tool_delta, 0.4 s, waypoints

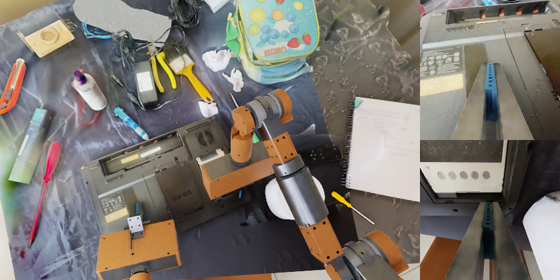R 123 737 87, 12 95 -30, 92 1 39, 0. L -116 745 43, -16 64 75, 98 0 22, 0. Camera 800, 7 96 28, 100 -7 0

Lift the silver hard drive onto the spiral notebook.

R502500506500500500500
